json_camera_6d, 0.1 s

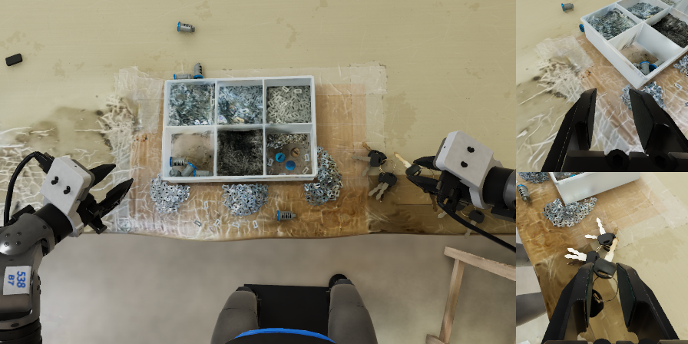R 229 -1 638, -62 -18 76, 46 -87 17, 21. L -205 7 653, 53 -53 66, 79 58 -18, 32. Camera 695, -6 -21 -98
{"right": {"position": [0.229, -0.001, 0.638], "rotation": [-0.634, -0.455, -0.625, 0.457, -0.873, 0.171], "gripper": 0.021}, "left": {"position": [-0.205, 0.007, 0.653], "rotation": [0.290, -0.621, -0.728, 0.794, 0.581, -0.180], "gripper": 0.032}}

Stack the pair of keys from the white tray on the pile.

{"right": {"position": [0.221, -0.005, 0.644], "rotation": [-0.637, -0.454, -0.623, 0.456, -0.873, 0.170], "gripper": 0.012}, "left": {"position": [-0.205, 0.007, 0.653], "rotation": [0.290, -0.620, -0.729, 0.794, 0.581, -0.179], "gripper": 0.033}}
